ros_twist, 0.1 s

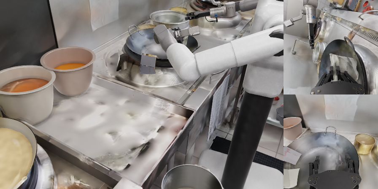R 489 -480 346, 95 18 -24, 18 -98 -2, 70. L 433 -193 331, -9 -94 -32, -39 33 -86, 9. Camera 69 1132 875, 34 -75 -56, -91 -42 0

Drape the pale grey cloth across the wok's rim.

right_twist: {linear: {x: 0.000, y: 0.000, z: 0.000}, angular: {x: 0.00, y: 0.00, z: 0.00}}
right_gripper: {position: 0.071}
left_twist: {linear: {x: -0.055, y: 0.050, z: -0.034}, angular: {x: -0.04, y: -0.09, z: -0.10}}
left_gripper: {position: 0.000}
